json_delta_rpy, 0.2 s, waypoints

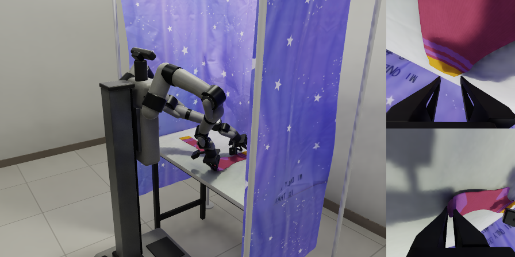R 285 -201 20, 32 1 -95, 81 52 28, 10. L 572 -116 28, 60 -10 -79, -33 87 -37, 41. Camera -733 -1428 823, 55 76 -34, 81 -58 0

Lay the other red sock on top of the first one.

{"right": {"rotation": {"roll": -0.1, "pitch": 0.0, "yaw": -0.4}, "grip": 0.00}, "left": {"position": {"x": 5.5, "y": -2.2, "z": 5.0}, "rotation": {"roll": -0.4, "pitch": -0.7, "yaw": -0.5}}}
